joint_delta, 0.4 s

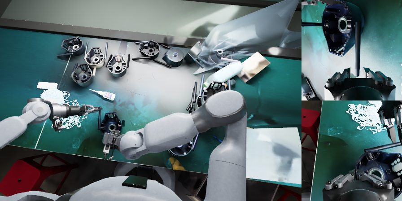R joints -156 -83 92 117 94 -26 30, 243 214 46, 13 59 -80, 99 -9 10, 6. L joints 136 -1 -71 -104 50 -35 -3, 386 293 48, 33 -59 -74, -21 72 -67, 31. Camera 187 -30 867, 34 4 -94, 13 -99 0

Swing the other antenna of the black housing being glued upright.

R500500500500500500500494 L520543520512493541477478
